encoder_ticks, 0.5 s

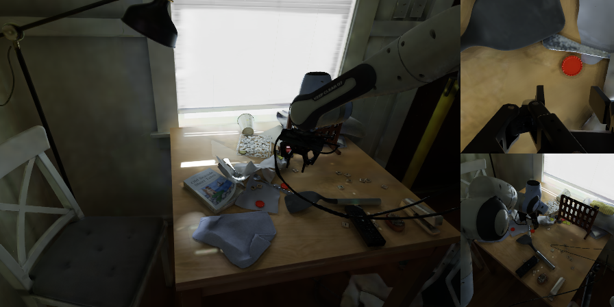R joints 1 37 -15 -98 13 135 49, 664 -152 94, 3 0 -100, 94 35 3, 53. Camera 282 607 646, 58 -62 -53, -72 -70 3
2054,2474,1872,934,2199,3588,2610,53

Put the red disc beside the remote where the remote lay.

2060,2541,1869,1006,2210,3562,2673,53
